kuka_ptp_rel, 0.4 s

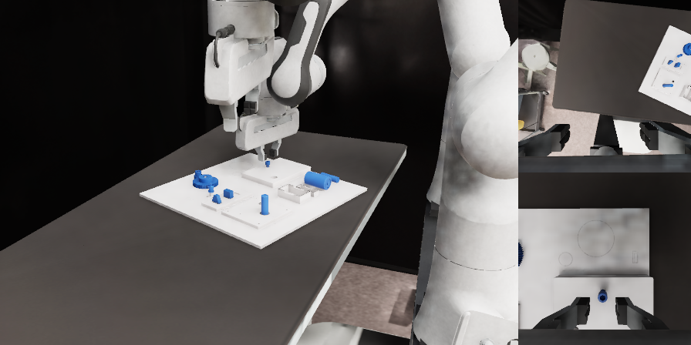R joints -5 21 0 -143 0 163 64, 462 -290 54, 0 0 -100, -41 -91 0, 29. L joints 1 -38 0 -157 1 120 44, 335 261 316, 1 1 -100, 4 -100 -1, 78. Camera 75 988 530, 29 -89 -37, -95 -31 0

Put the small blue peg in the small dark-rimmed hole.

R: PTP_REL {A1 0.22, A2 1.17, A3 -0.13, A4 0.36, A5 0.18, A6 0.78, A7 -0.08}
R: GRIP(30.2)
